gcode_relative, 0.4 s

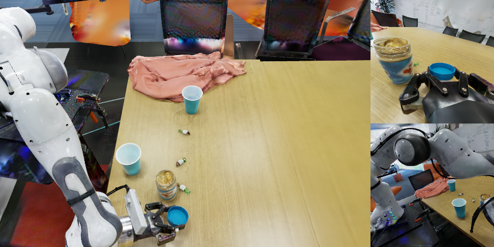R 650 -331 64, 81 49 -33, 55 -82 16, 71. Camera 719 -625 936, -10 62 -78, 99 16 0

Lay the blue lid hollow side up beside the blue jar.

G91 G1 X-0.2 Y0.6 Z-20.2 A0.7 B0.5 C-0.3 S50.0
